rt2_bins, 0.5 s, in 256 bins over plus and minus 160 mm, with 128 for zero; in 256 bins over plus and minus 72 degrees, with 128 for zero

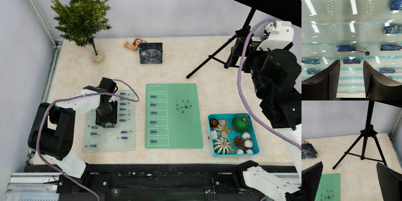R 315 -265 424, 99 -7 -11, -7 -100 -4, 86. L 251 224 20, 13 0 -99, 4 -100 0, 40. Camera -155 16 959, 49 2 -87, 0 -100 -2

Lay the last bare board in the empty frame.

0 128 128 128 128 128 128 0 128 128 128 128 128 128 141
